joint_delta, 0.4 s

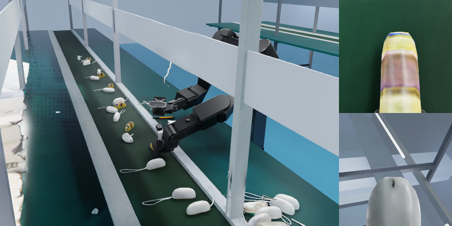R joints -24 9 31 -69 55 -24 -49, 479 11 211, 29 86 42, -21 -37 91, 29. L joints 54 -18 -54 26 -12 -67 36, 533 133 24, 7 -84 -54, -100 -9 0, 21. Camera 1038 1681 808, -33 -88 -34, -94 35 0

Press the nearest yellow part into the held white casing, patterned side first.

R500500500500500500500487 L446432590698579512308493
